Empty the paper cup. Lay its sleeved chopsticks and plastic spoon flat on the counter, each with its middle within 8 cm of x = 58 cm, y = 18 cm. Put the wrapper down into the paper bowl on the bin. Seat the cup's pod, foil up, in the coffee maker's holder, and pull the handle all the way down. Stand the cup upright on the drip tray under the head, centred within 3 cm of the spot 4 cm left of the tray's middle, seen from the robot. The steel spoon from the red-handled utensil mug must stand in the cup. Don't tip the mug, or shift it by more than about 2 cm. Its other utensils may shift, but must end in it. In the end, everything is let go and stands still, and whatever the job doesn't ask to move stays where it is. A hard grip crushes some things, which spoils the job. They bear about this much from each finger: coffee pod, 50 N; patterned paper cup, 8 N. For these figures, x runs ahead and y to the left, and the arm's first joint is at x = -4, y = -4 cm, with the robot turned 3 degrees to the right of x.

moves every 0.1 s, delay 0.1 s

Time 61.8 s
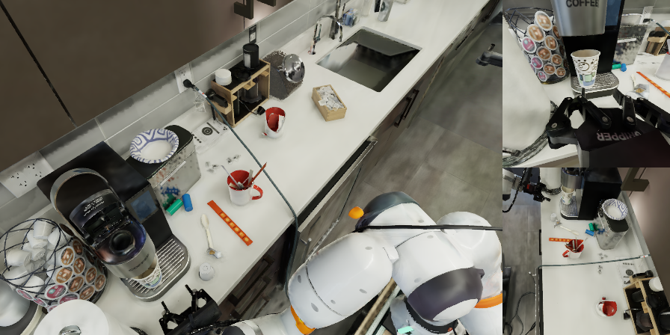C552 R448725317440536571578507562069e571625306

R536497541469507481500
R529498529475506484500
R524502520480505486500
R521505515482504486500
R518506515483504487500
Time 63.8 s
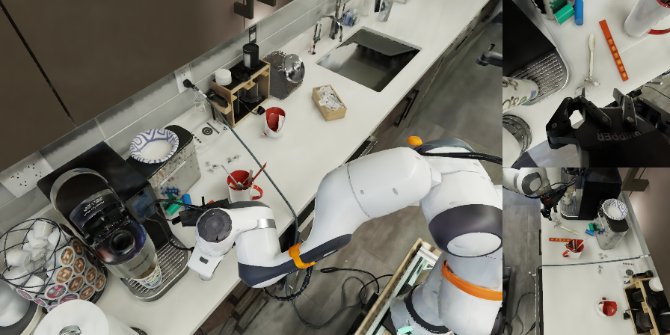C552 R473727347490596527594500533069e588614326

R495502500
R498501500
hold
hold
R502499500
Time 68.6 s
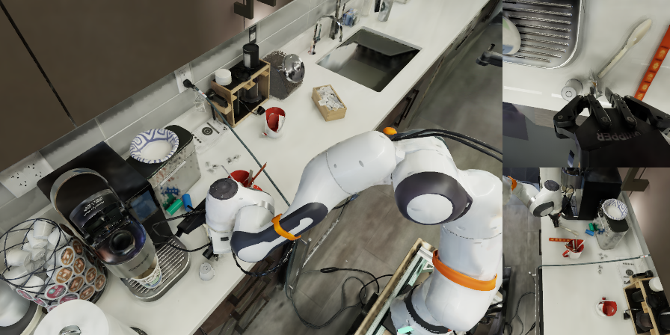C552 R473745352487599496556511582024e583622343

R491503501499501501476e497508511
R495504501499500501479
R498504501499500500481
R501504500500500500481
R502503499500500499481
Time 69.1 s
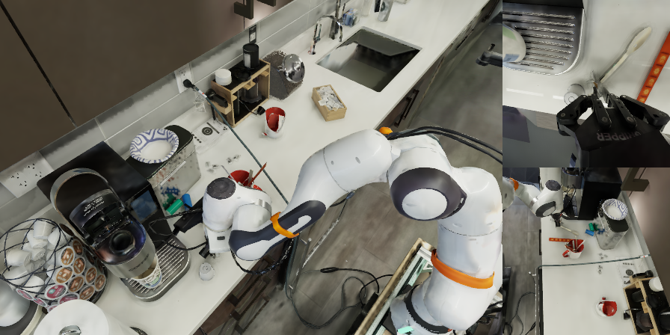C552 R470745352486599495556512582019e582623345

R503503499
R503503499
R503503499
R503502499
R503502499
R503502499
R503490499
R503477499
R501451502501500500490
R501427506502501501490
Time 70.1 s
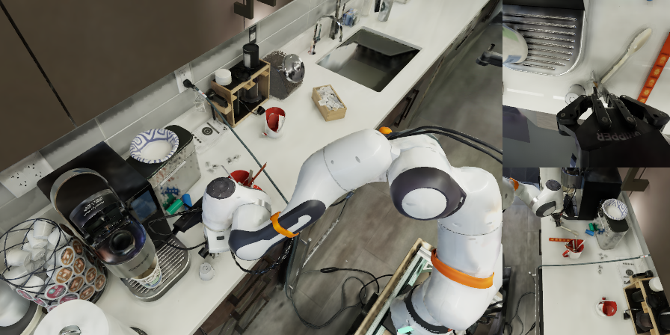C552 R468743352485599495556513582019e584622344

R499409516504503503490
R498401524506503506490e535469475
R496404533508504509490e534472476
R494411539509505511490
R492418543509507511490
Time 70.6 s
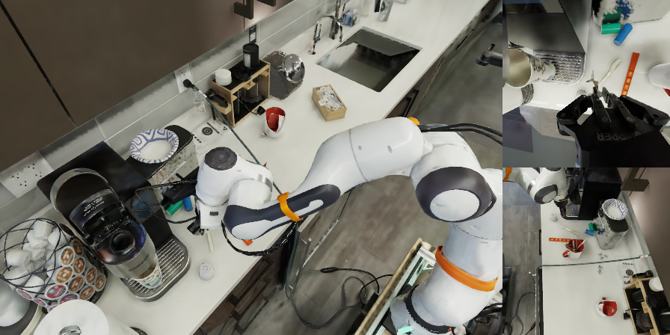C552 R462711363473596504560514579019e591616341

R489420543509507512490
R482422545509507514490
R477423547510508516490
R470431553510508518490
R465438557511509518490
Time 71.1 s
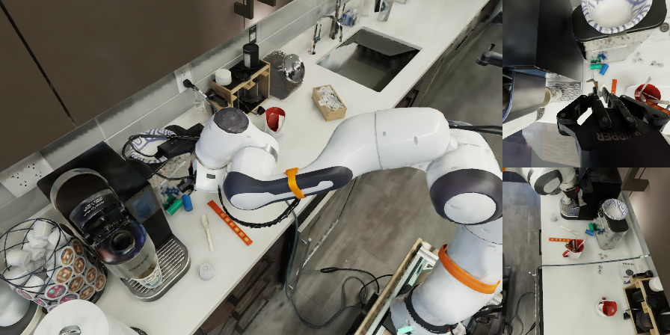C552 R454687380458589516564517575019e595614339

R455453560510508518490
R444467561509508518490
R439483556507506517490
R437493552505505516490
R444504543504504513490
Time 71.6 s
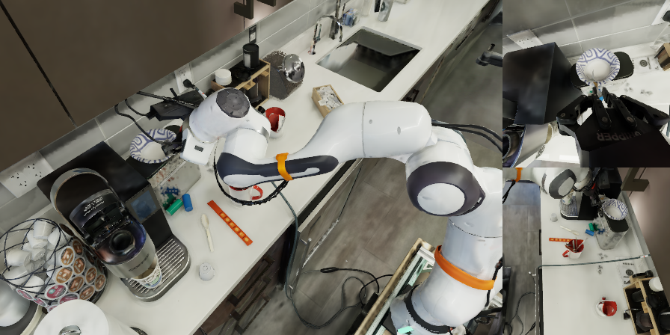C552 R437674404441574532567523570019e587622347

R451508536504503511490
R461515526503502507490
R468519519502501505490
R476515513502501503490
R481511510502501503490
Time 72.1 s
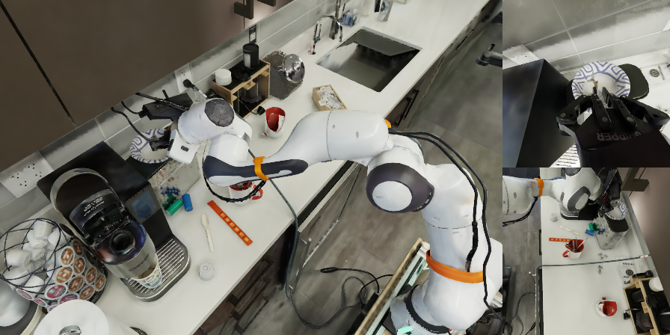C552 R425685415436569534567528569019e577634354

R487500506503501502490
R491492503503500502490
R495490501
R497490500
R497490500
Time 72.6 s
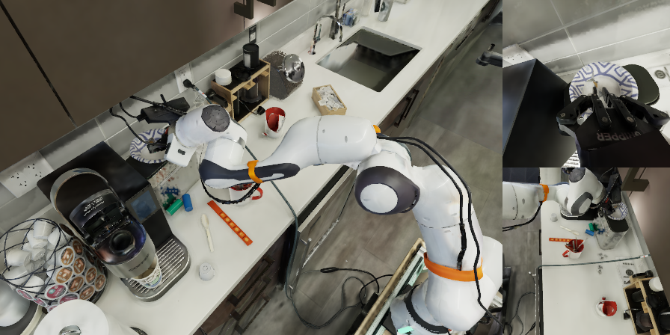C552 R422688416435568534566528569019e573639355

R497490500
R498490499502500500530
R499492499501500500530
R500495500500500500530
R502498501500501500520
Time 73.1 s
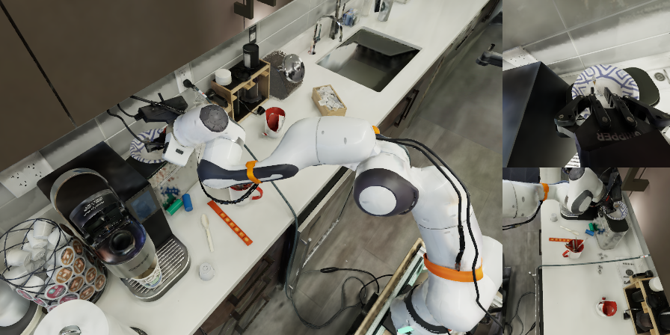C552 R421685416435567536566527570038e573639355

R503500501500501499511
R503500500
R502500498
R502499498
R502499498
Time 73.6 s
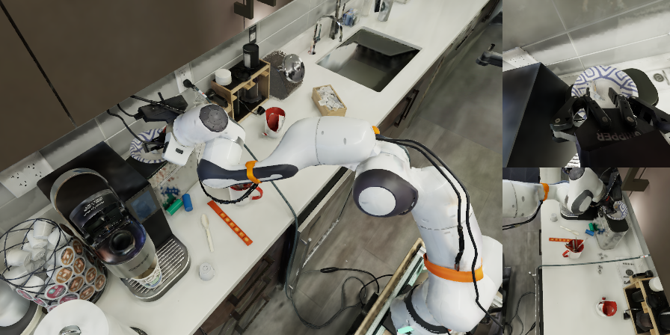C552 R421685417435567536566527570049e572639354

R502499499
R503500499
R503501499
R503502499
R502502499
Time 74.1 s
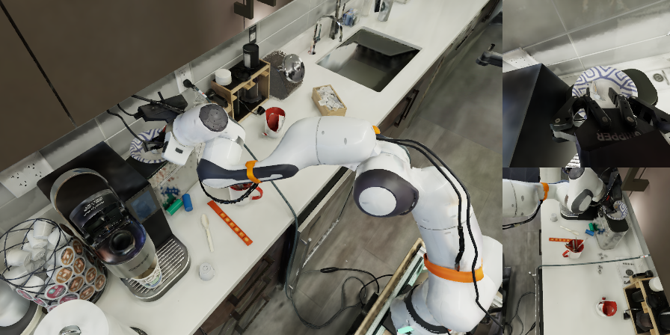C552 R421685417435567536567527570049e573639354

R502502499
R501501499
hold
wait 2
R507490496
R512480493
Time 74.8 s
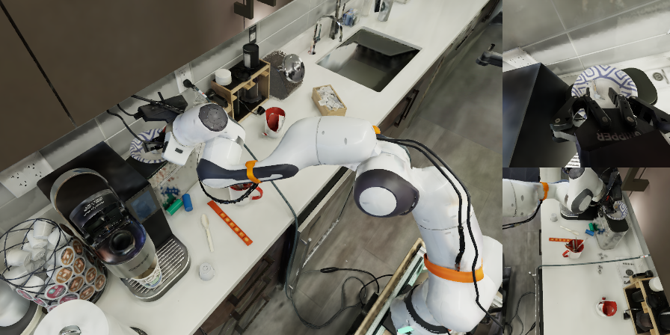C552 R422685416435567536567527569049e573638354

R522467489498501501500
R531459486496503502500
R539469485490509503480
R543483483484515505480
R546502483477522507484
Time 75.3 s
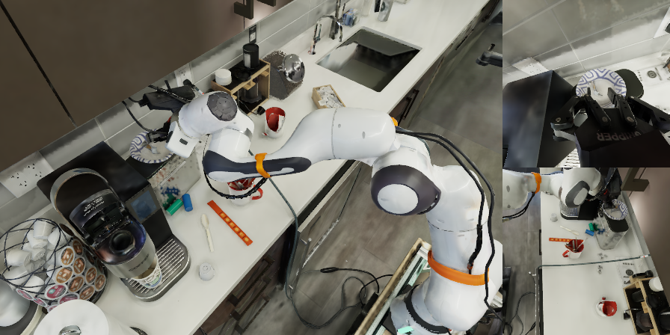C552 R430672413436567536571535561035e581628350

R547515483473527509494
R547520485471530511500
R546520486472532512500
R545518487472533513500
R544516486473533514500
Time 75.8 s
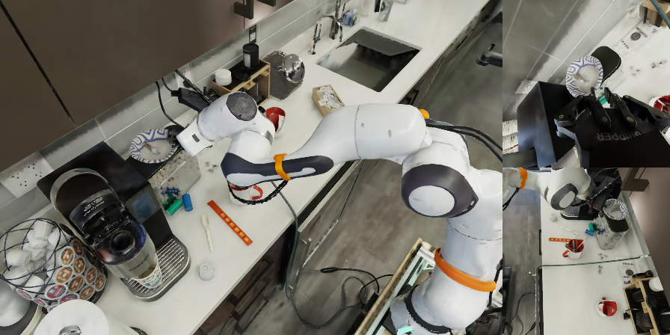C552 R447680410443575534581557512028e590618343

R543514485473534514500
R542514485474534514500
R541513485475534514500
R540513485476534514500
R539513485476535514500
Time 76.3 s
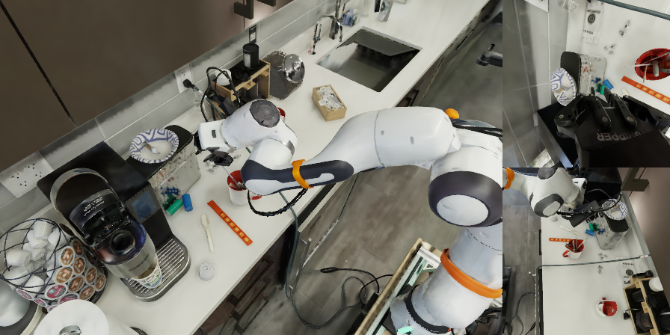C552 R464687406448579532565561454028e599611335

R538513484477535513500
R536513484477535513500
R535513484478535513500
R534512484479536513500
R534512485480536513500
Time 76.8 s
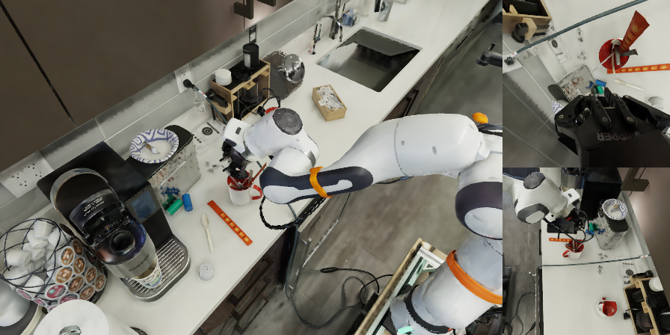C552 R481695403453583530523544413028e606607328

R533512485480536512500
R533512485480536512500
R532511486481536512500
R532511487482537511500
R529509489485533510500
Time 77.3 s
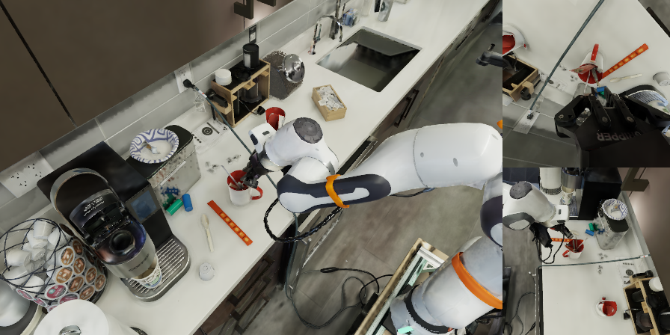C552 R495702399458586528476519405028e612604321

R524507490487530509500
R515503491492522508500
R507500493495515506500
R498497495499507505500
R492495496501502503500
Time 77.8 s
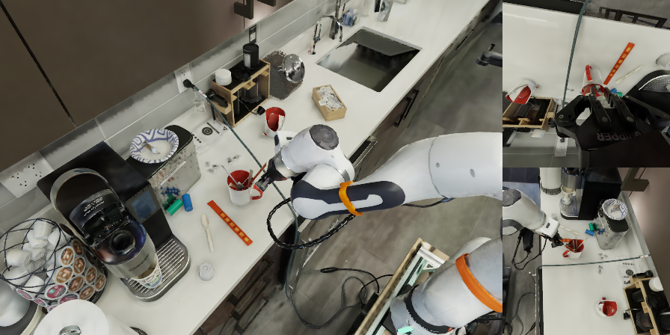C552 R508706397462588527441499419028e617603316

R488494498503499503500
R486493498503497502500
R485493499504497502500
R485493499504496502500
R487494499503497501500
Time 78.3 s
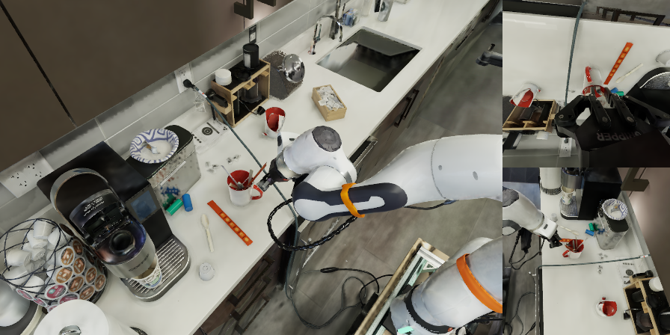C552 R507706396460588528440499420028e617603315

R491496501502497501500
R494497503
R496498504
R497500503
R498501502
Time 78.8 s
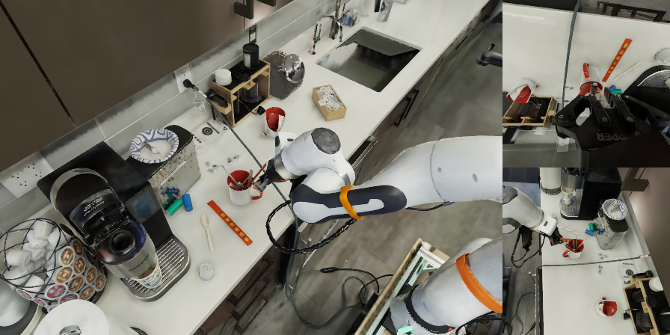C552 R505704396459586529442499419028e617603315

R498502501
R498503501
R499503501
R499502501
hold
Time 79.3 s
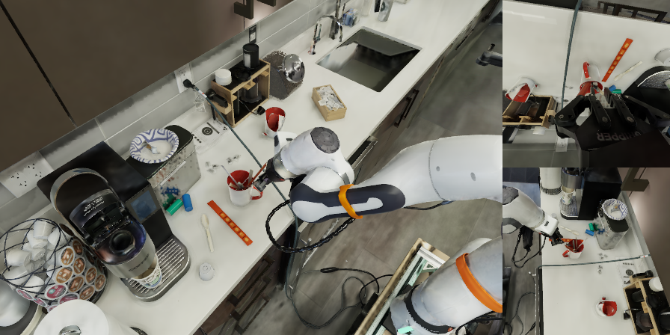C552 R504705396459587528443500418029e616603315

hold
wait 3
R498507502
R495515505
R490524509
R486530512501501500500
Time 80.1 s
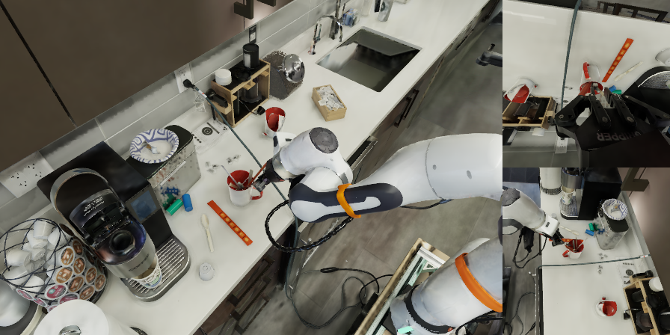C552 R504707397459587528443500418029e615604318

R485529511
R485524508
R488515504
R491506501
R494501499
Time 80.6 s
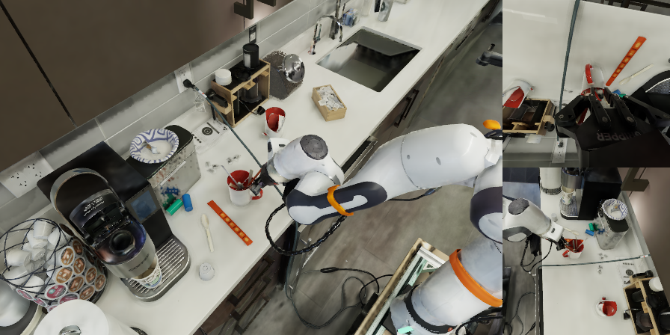C552 R501716401460587529443501418029e610605325

R496498498
R497498498
R497499498
R498499498499502500471
R499500499499501500471
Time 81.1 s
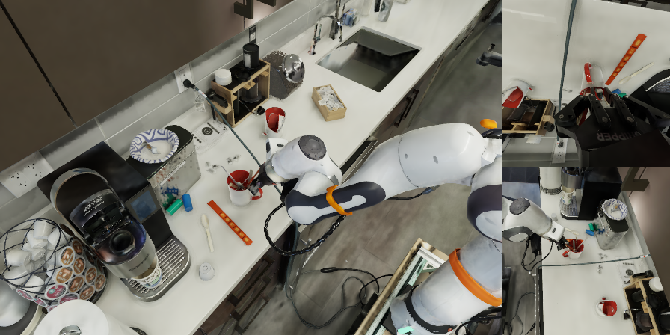C552 R500716400459587529442500418025e609606326

R500500499500501500475
R501500500500500500485
R501500500500500500487
R501500500500500500487
R501500500500500500487
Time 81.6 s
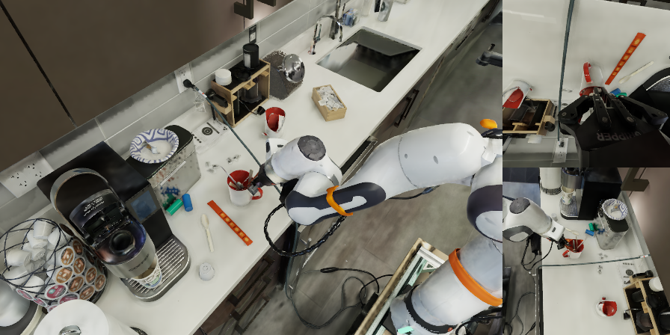C552 R500716400459587529442500419013e610605325

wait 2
R503489497
R506478495
R510463493
R514451490500499498490
R516443487499498496490
R517438484498498495490
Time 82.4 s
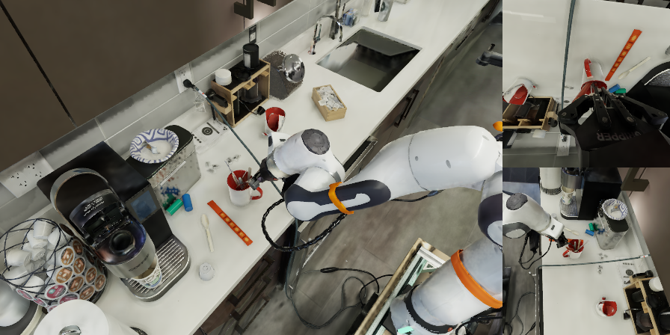C552 R501706400459586530440499420013e613604320

R516433483495498492490
R516429484493498490490
R508432479491498489490
R501438474491498489490
R486456460490498490490
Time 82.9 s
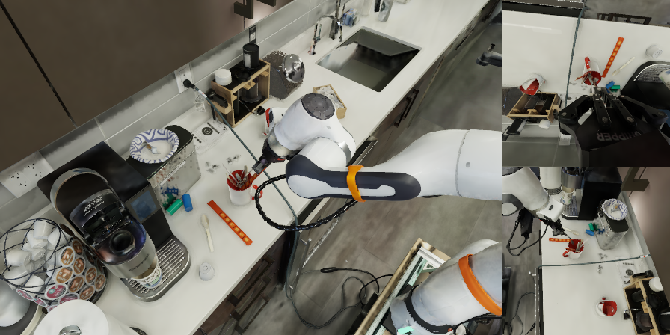C552 R505682395469592524441501419013e619603310

R473472447490499490490
R460488434490499490490
R452497427491499489490
R449501426492500490490
R448501427493501491490
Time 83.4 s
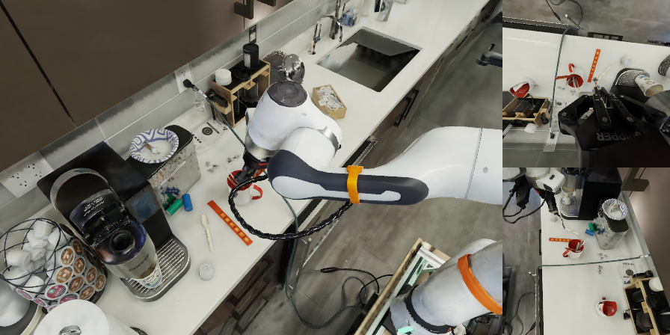C552 R493675371480597515442500418013e616604311

R449501427496502494490
R451500427499502497490
R454500425503503502490
R458500423507504506490
R461499421512505512490
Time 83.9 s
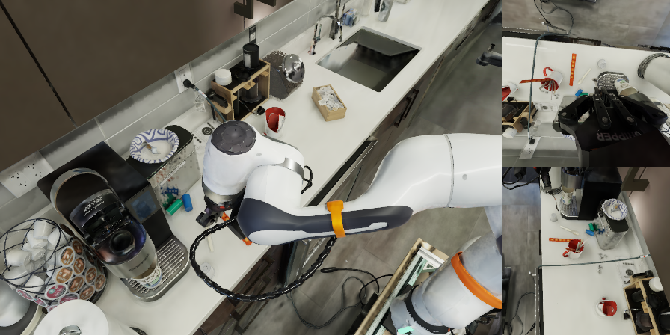C552 R475676342481597516440502420013e608605315

R462499419517505518490
R471501432516504519490
R481504446514503517490
R487504461512503515490
R489503469511503514490
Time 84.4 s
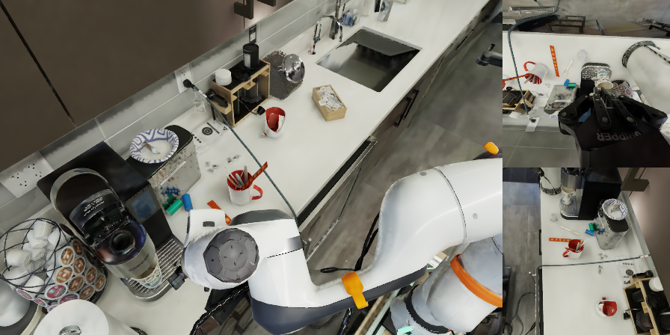C552 R464675317464587534437504423013e606605312

R487502466512503514490
R486503460512502515490
R488504464510502513490
R491505471507502510490
R496504486504502505490
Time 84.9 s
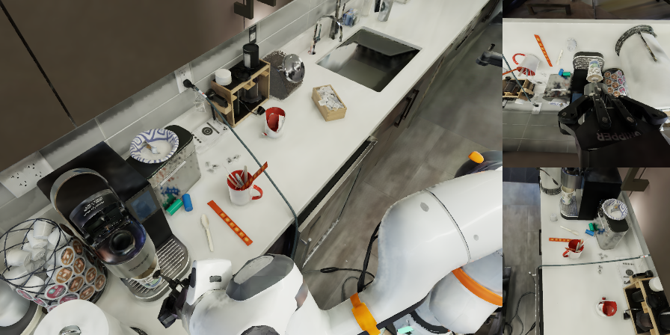C552 R459675303450573546434502425013e604606311

R499502496503502502490
hold
R501499502
R502499502
R502499501
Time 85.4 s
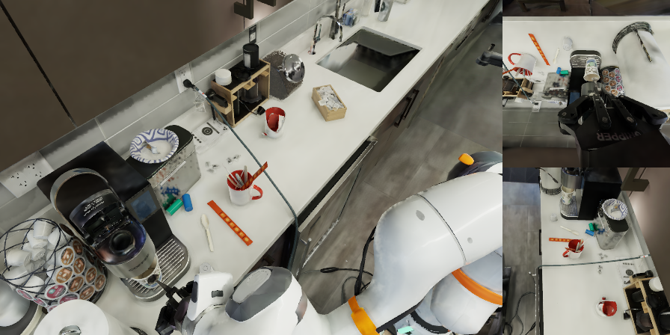C552 R458676301448570548433502425013e602606312

hold
hold
hold
hold
R499501502
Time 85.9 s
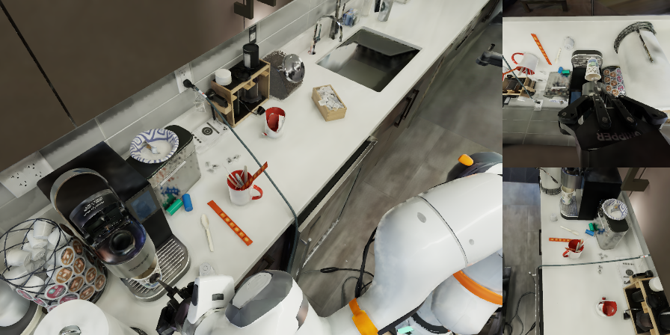C552 R459676301448570550433503426013e602607311

hold
hold
hold
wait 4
R493504506
R486509512
